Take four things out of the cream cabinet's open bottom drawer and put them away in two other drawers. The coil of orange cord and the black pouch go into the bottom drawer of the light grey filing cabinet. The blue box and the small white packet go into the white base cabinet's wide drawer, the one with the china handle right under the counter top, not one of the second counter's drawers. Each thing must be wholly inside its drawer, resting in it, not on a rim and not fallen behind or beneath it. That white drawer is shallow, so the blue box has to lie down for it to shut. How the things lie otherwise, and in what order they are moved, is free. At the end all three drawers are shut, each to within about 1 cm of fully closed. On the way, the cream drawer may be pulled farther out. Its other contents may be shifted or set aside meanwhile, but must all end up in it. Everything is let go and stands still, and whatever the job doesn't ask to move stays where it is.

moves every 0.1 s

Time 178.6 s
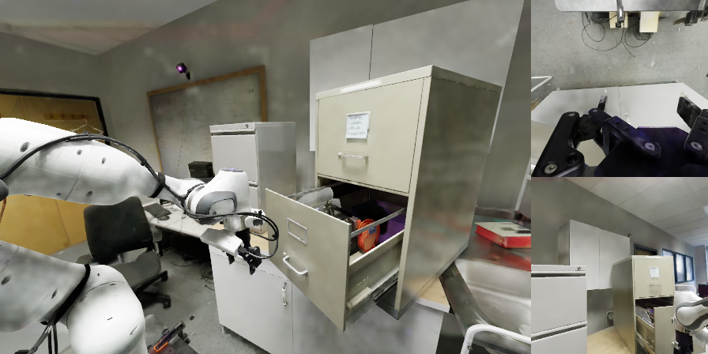C514 R475615390500600505416497555088e392514308

R496498507499498499493
R493497514498496498493
R484493531496491496494
R477489545494488494500
R470485562492484491500
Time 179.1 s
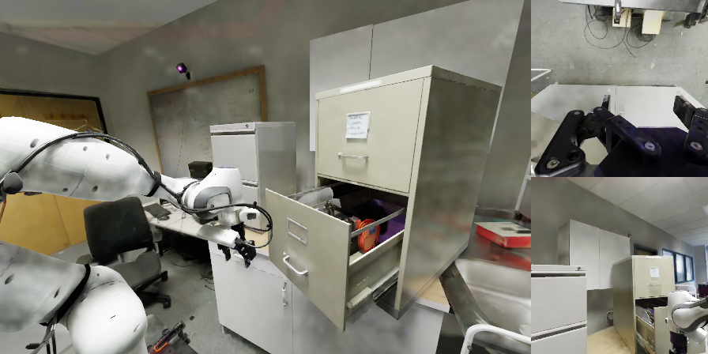C514 R469614398504600503411502546081e393513309

R466482573490482490500
R464481579489480488500
R465481581488479488500
R468481582489479486500
R471481583490479485500
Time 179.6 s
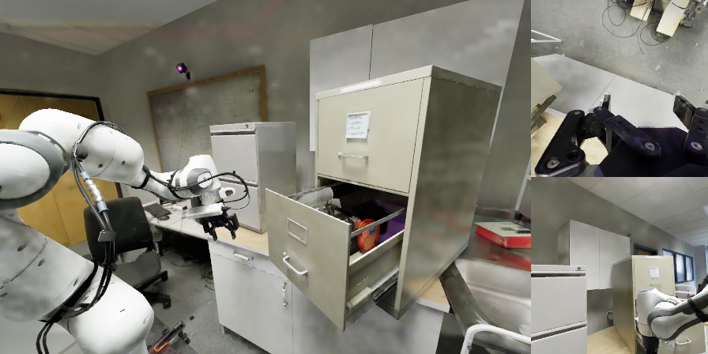C514 R454607426521598497404521519080e398510321

R474481585493479483500
R475482587495479482500
R477482589497478480500
R478483591500478479500
R480484594503477477500
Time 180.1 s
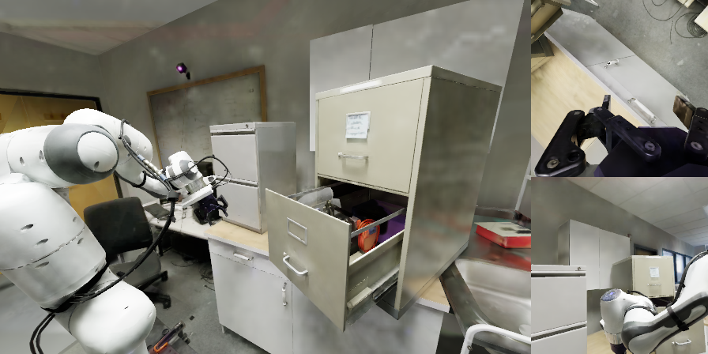C514 R443601456546589504412546489080e403508339

R481484596507476477500
R483486597510475476500
R485487596512475476500
R488488593514476476500
R489489591516476477500
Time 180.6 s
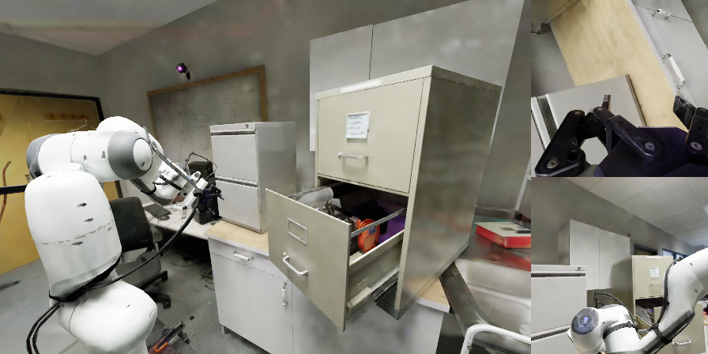C514 R437595489566567533440574471080e408510356

R489489588516476478500
R489489585516476479500
R489489578515478481500
R490490572514480483500
R492491561512483486500
